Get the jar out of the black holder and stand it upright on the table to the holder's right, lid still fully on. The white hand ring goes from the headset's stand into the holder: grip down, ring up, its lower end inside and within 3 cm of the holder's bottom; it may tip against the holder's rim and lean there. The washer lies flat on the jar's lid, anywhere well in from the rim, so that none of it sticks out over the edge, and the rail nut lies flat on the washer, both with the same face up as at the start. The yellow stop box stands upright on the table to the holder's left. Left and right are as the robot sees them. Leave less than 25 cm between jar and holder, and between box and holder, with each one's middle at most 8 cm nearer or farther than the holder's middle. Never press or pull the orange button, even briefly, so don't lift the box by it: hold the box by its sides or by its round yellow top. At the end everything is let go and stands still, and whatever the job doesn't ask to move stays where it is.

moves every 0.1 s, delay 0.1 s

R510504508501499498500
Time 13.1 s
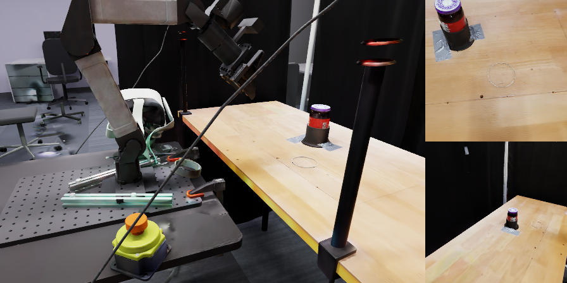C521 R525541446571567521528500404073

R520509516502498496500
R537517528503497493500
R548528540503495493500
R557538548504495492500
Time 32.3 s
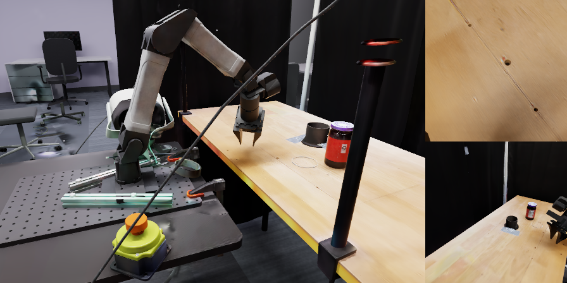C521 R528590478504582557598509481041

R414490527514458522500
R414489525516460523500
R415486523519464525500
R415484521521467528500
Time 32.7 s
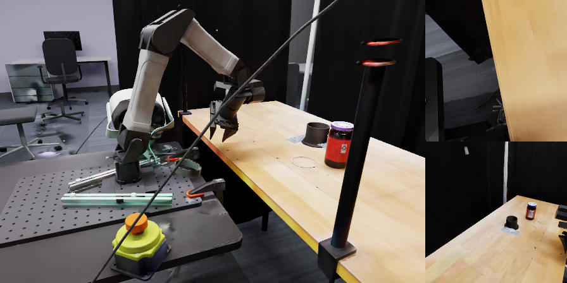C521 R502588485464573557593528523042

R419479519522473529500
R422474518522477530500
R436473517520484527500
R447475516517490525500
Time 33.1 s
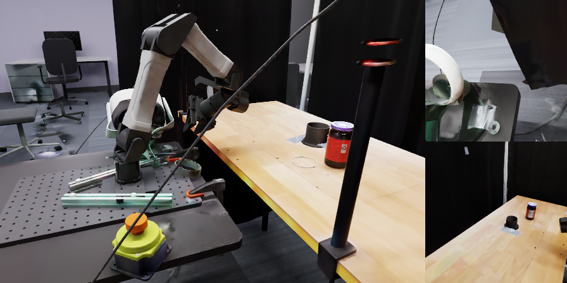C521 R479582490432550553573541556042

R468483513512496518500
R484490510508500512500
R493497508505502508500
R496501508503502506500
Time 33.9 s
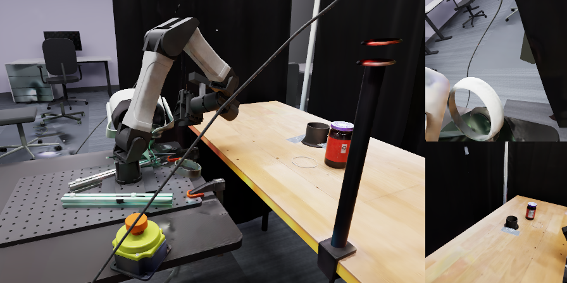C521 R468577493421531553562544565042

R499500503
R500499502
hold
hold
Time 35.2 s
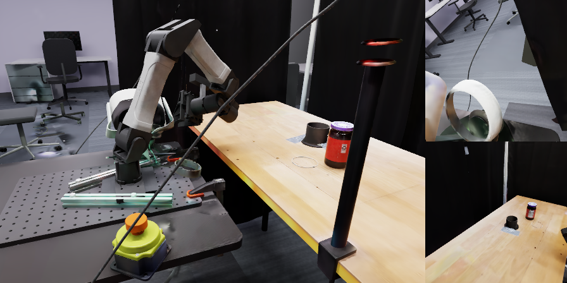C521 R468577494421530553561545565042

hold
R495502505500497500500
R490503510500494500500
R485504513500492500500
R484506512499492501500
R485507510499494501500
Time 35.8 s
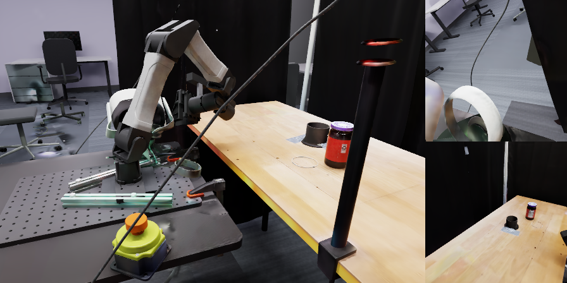C521 R465577497418530548557543570042

R487507509499495501500
R491505506
R494505506
R495506506500499500500
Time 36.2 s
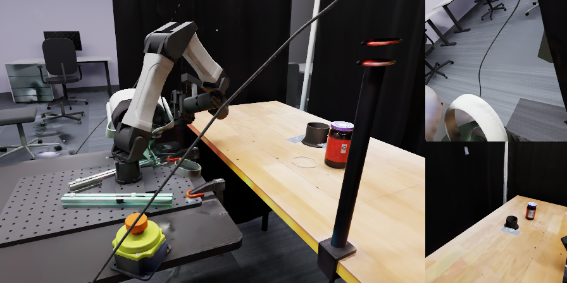C521 R460578499414530542551545573042

R495507507
R494508508502498500500
R494508508
R495508508502499500500
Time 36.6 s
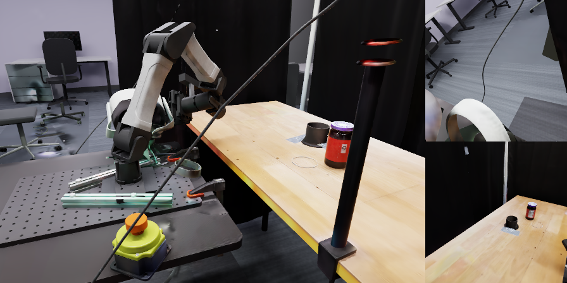C521 R457579500413530538549547574042

R497507508
R499506507
R501506507
R502506506
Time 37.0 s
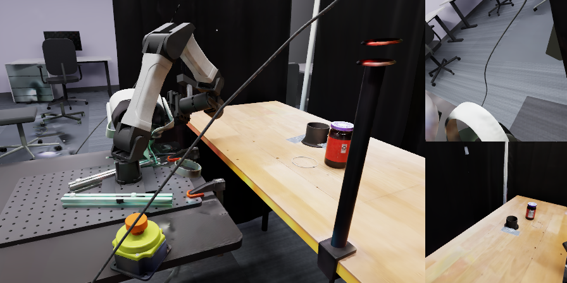C521 R456579501412530537548547575042

R501506506
R501505505
R500503503
R499502501
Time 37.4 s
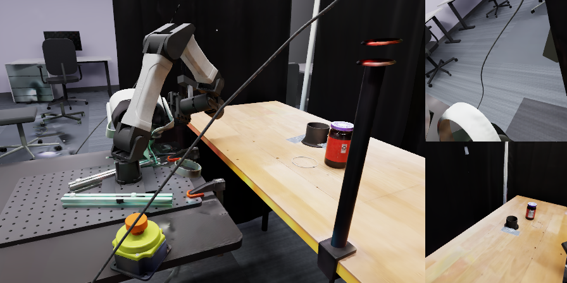C521 R457580502413530539549545575042

hold
R499501498
R499501497
R499501497
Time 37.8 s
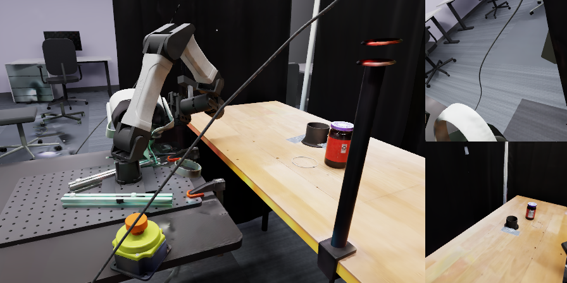C521 R457581503413530539549544575042

R499500497
R499500497
R499500498
R499500498
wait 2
R500499499500500500460
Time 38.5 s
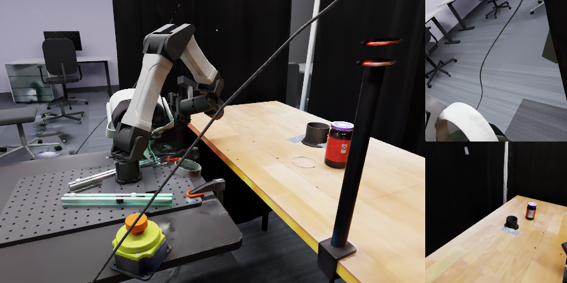C521 R456581502413529539549545575042

R500499499500500500460
R500499499500500500471
R500499499500500499483
R500499499500499499483
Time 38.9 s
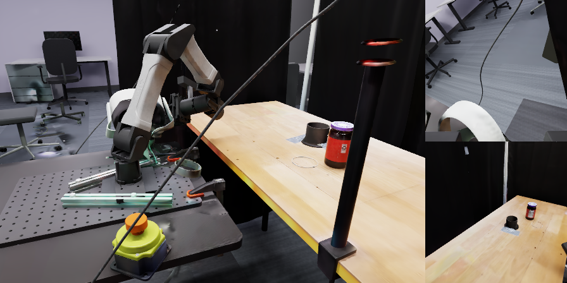C521 R456581502413529539549545575017

R500499500500499499483
R501498500497502499490
R502496500494504499490
R502495501491505498490
R503493501490506497490
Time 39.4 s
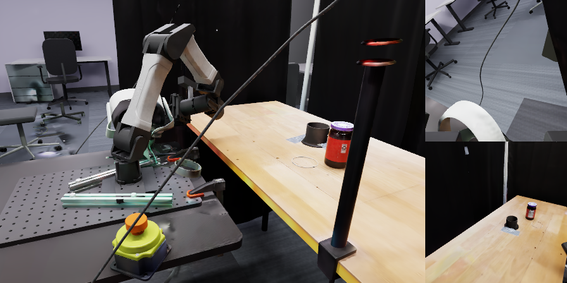C521 R456581502414530540550548572017

R504491502490507496490
R504489502490507495490
R504488502490508495490
R504489502490508495490
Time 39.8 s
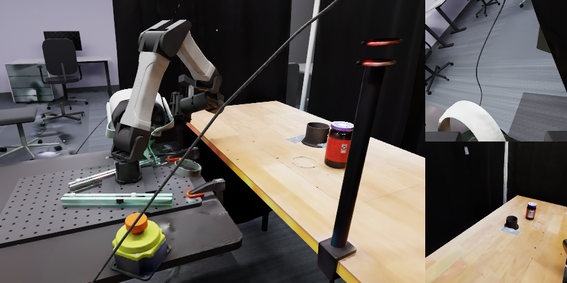C521 R457580502416534543555554564017

R504490503490509496490
R505490503490509496490
R505489503490509496490
R505488503491510495490
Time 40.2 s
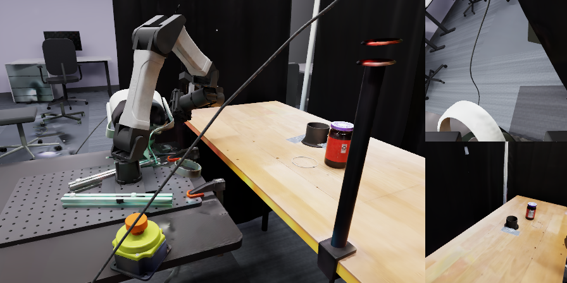C521 R458578502421540545561558554017

R504488503491510495490
R504488504491510495490
R505488505491510495490
R504488504492511496490
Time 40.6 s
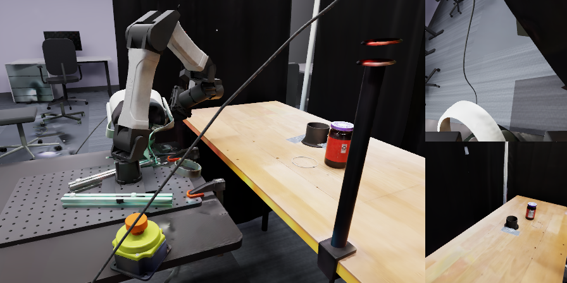C521 R458576502425547548566562543017

R505486505492511495490
R505484505493511495490
R507482507494511495490
R510482509495511495490
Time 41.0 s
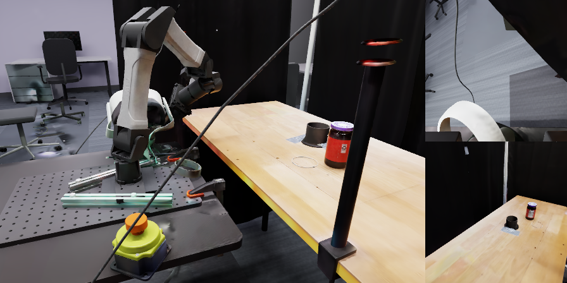C521 R459574502431553549571564530017

R516481511497511496490
R523480514500511496490
R536475519503513496490
R546471523504514496490
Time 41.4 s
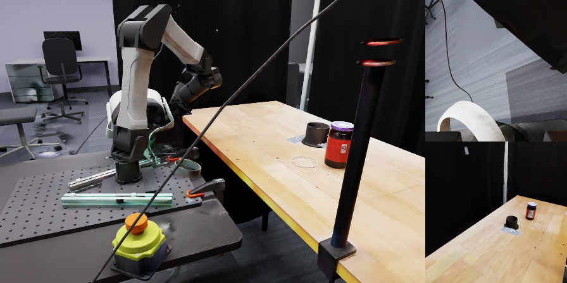C521 R461573503435557551573565520017

R556471524503517496490
R558475522501518497490
R561481516497522497490
R567483513495525495490
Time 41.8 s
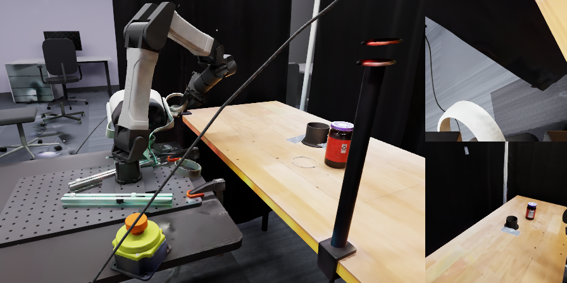C521 R477565509447557563579561511017

R577484509494530490490
R586484507495533486490
R591482503496536484490
R595480500497537483490
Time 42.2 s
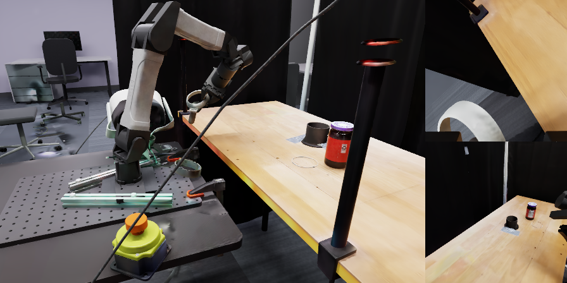C521 R497562509470565570582555485017

R596479497499539483490
R597478494501540483490
R596478490503540483490
R597476487504540482490
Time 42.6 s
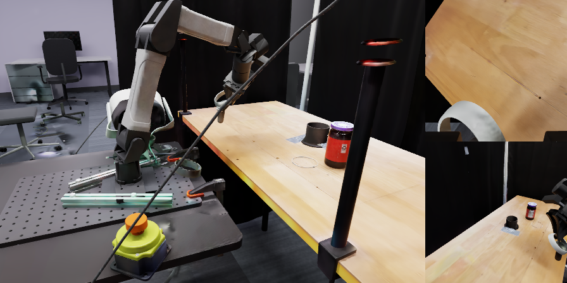C521 R524560504508571570576541449017

R597475484506541481490
R597473481508541481490
R595470476510541480490
R593469472512541480490
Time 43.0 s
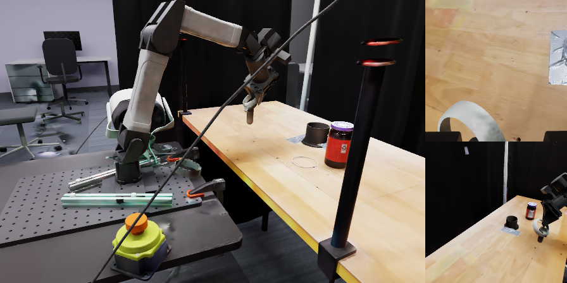C521 R546558496541568561557533425017

R591468469513539480490
R588469468514538481490
R583478481512530484490
R579482495510523486490
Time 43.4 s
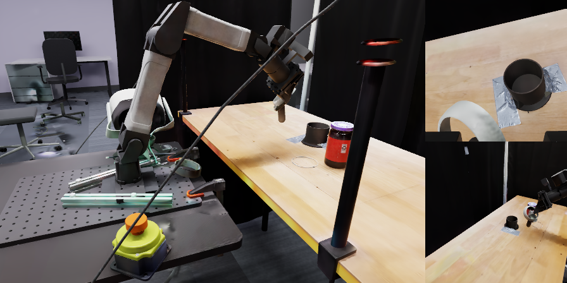C521 R565556488565558549536533413017

R573482509508515487490
R566478516507509488490
R558475517507506488490
R551476517506505490490
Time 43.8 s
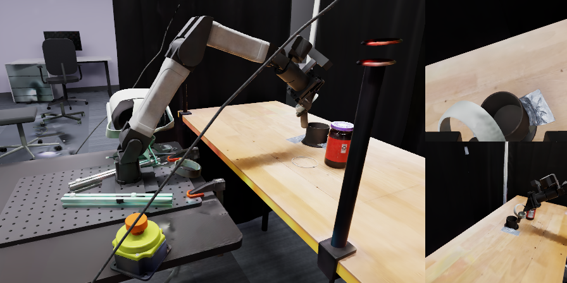C521 R583561489573554542526534410017

R537478510505505491490
R526478504504505492490
R517477499504504493490
R516475498503504492490
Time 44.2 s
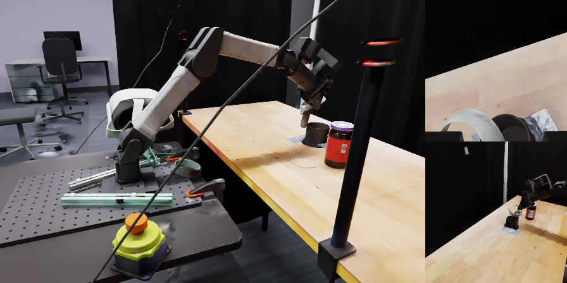C521 R591561492574553542526535410016

R515475499503504492490
R515476499503504492490
R515477499503504492490
R513480499503503493490
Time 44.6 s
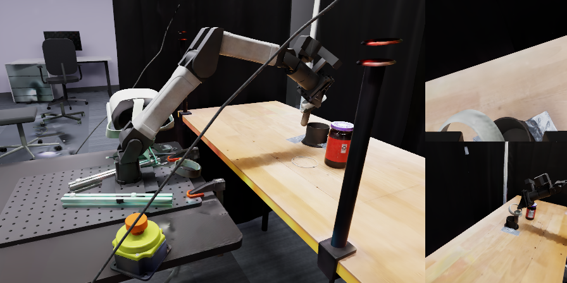C521 R592559492575551541526535410016

R508489501502502496490
R502499501
R499505501
R498506501
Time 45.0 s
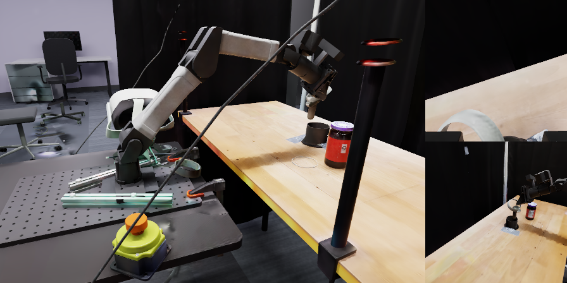C521 R595554492580545540525536410016

R498505501
R498503501
R498502500
R498501500
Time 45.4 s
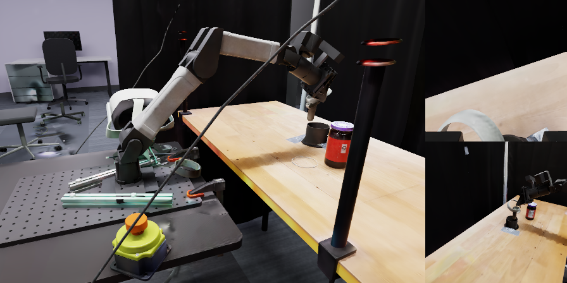C521 R595555493579546540525536410016

R498501500
R498501500
R498501500
R504502501
R510503502
R515506502
R515511501
R510519498499500503490
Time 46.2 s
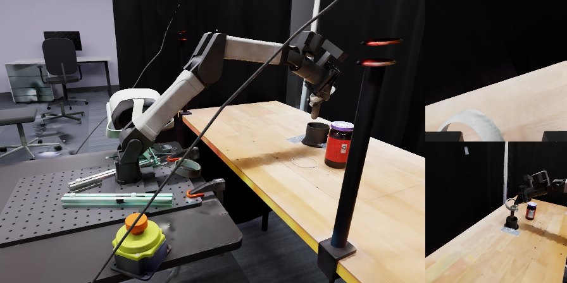C521 R600554494581543540526536410016

R506524496498500504490
R502527495498499504490
R501528495499499503490
R501527496
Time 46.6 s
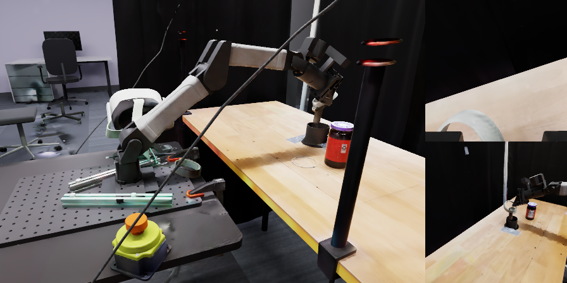C521 R602559495580545540525536410016

R501528497
R501524498
R502521499
R502515499
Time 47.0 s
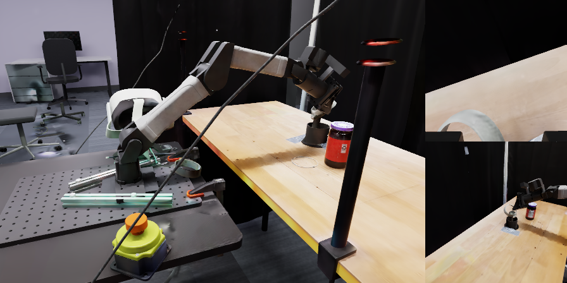C521 R601567494579547539524535410016

R502514499
R502512498
R502515498
R501514498
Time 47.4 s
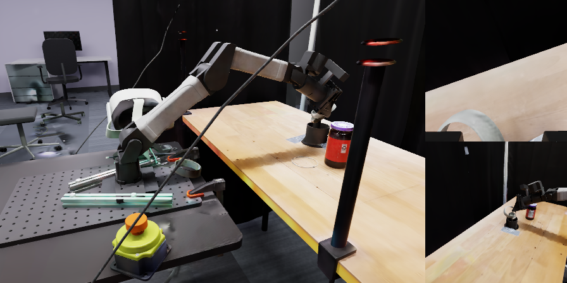C521 R602569494579546539524536410016

R501513498
R501514498
R500519498
R499520497
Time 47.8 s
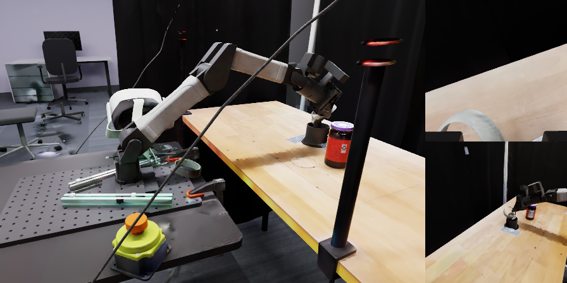C521 R602570494580545540524536410016

R499518497
R500515497
R500512497
R500512497
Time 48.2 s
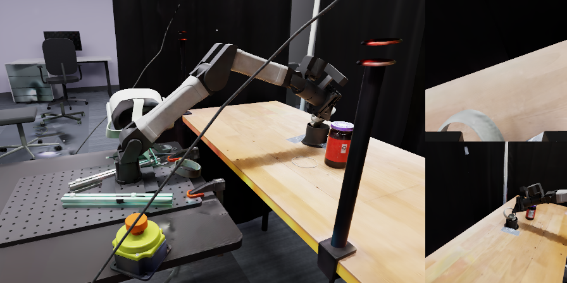C521 R602572494580546540524536410016

R499512497
R499512497
R499511498
R499506499
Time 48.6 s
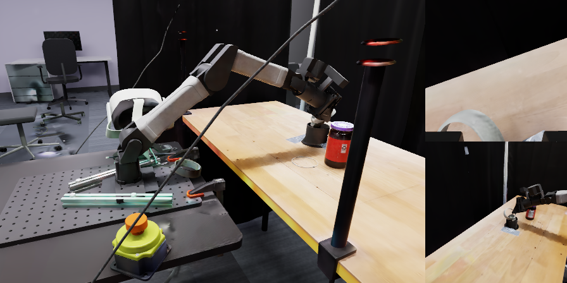C521 R602574494580546540524536410016

R499504500
R498504501
R498504501
R498504500
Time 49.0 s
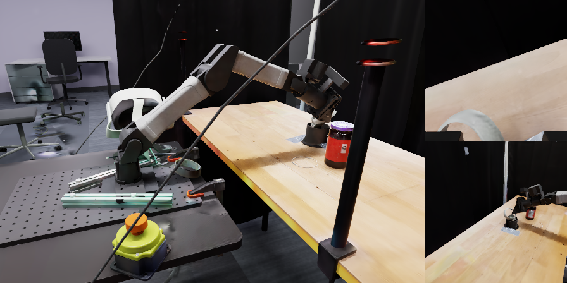C521 R602574494580545541525537410016

R498503500
R498504500
R498504500
R498503500
R498503500
R498503500
R498503500499500501531
R498503500499500501531
R498503500499500501528
R498503499499500501507
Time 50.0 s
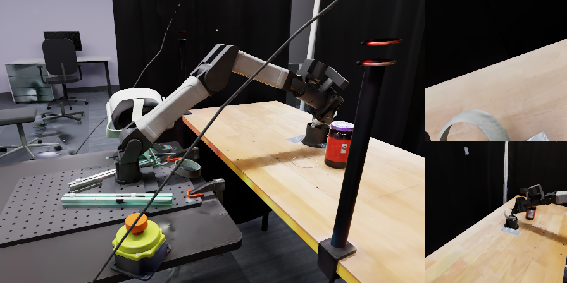C521 R602574493580545541525536410044

R499503499
R499502499
hold
hold
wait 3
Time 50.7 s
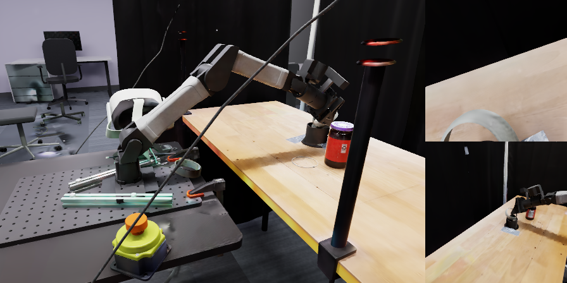C521 R602575493579545541526536410045

hold
hold
hold
hold
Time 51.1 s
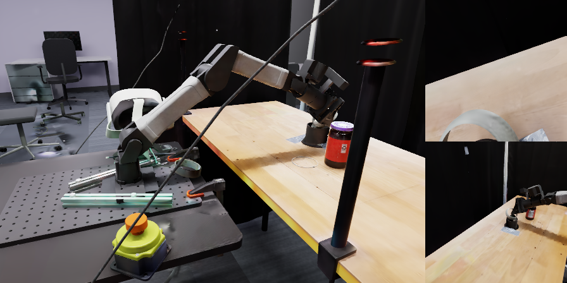C521 R602575493579546540525536410045

R493493496
R485486492
R477478487
R472471485
R468461482
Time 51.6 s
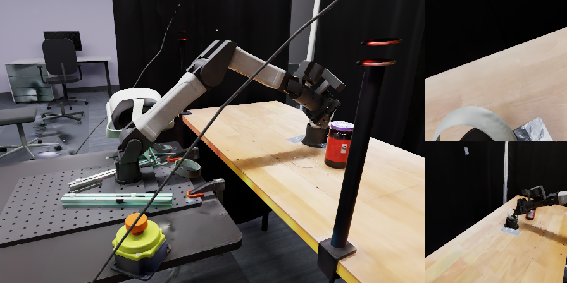C521 R597577492577549541524536410047

R469446480501501495500
R461434476497498494500
R455430472493496495500
R443441479489493500492
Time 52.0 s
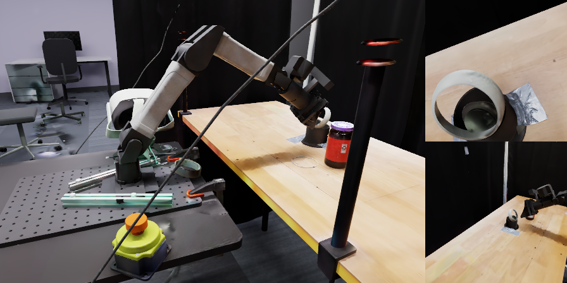C521 R581570485574555539524533409047

R432457486486491506492
R425483506487491514500
R419505525487491520500
R415517537488491524500
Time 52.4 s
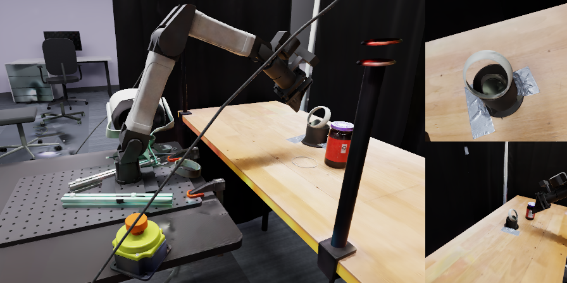C521 R563561485565565540530526408039

R414518536488493525500
R418509528487497523500
R423503522487500520500
R423499517485501518500
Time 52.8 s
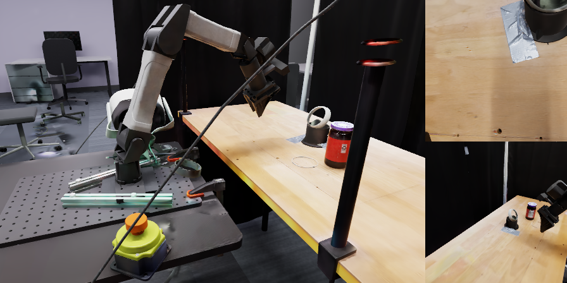C521 R538568498542583537535523409039

R420501512483501518500
R419500504480501517500
R419498497478501515500
R425499488479502513500
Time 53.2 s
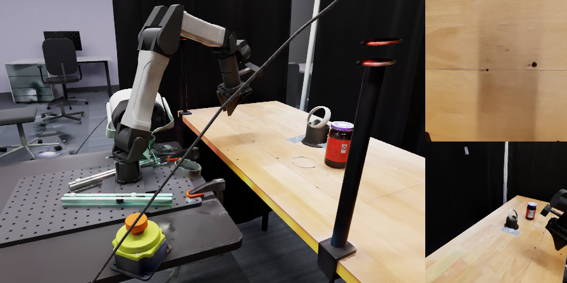C521 R511570504522595524537515408039

R432501483481503512500
R444506479486506510500
R451512476489507509500
R456515475492508509500
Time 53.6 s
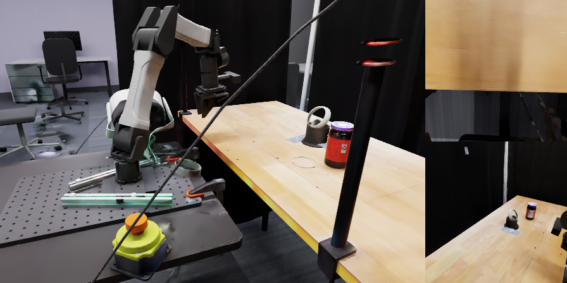C521 R489573501506600505537503407039

R460508482497507507500
R466501490502507505500
R468500496505506505500
R480496504507505502500
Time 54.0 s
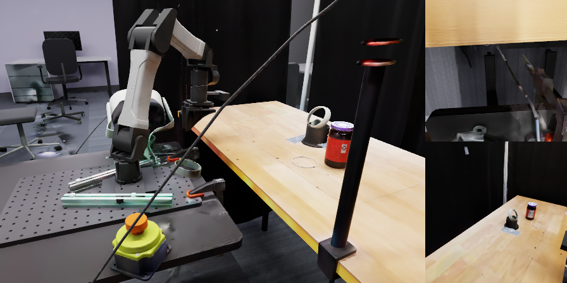C521 R475581490493599490532493406039

R491493512509504500500
R499490517511503497500
R501490517510503497500
R501490516510502496500
